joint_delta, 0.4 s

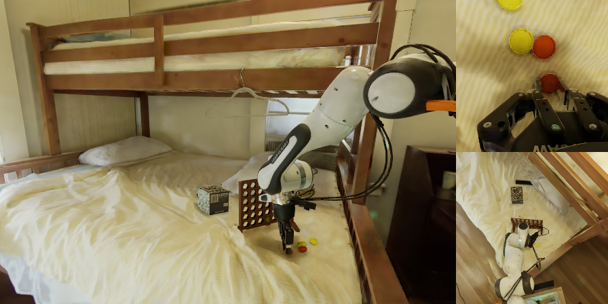R joints 11 40 -21 -109 21 130 -68, 541 -74 120, -25 9 -96, -69 68 24, 30. Camera 178 591 628, 70 -68 -21, -69 -72 3

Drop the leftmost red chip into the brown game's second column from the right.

R575389434383490616617470
